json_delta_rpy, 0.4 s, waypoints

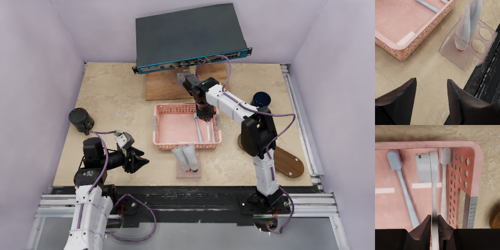R 358 -84 92, 29 -18 -94, 2 -98 19, 7. L 160 177 133, 47 -82 -34, -79 -56 25, 42. Camera -160 17 970, 48 -1 -88, 0 -100 1

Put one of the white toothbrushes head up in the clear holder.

{"right": {"position": {"x": -28.0, "y": 3.0, "z": 81.9}, "rotation": {"roll": 8.0, "pitch": -12.5, "yaw": 11.5}, "grip": 0.00}, "left": {"rotation": {"roll": 0.0, "pitch": 0.1, "yaw": 0.0}}}
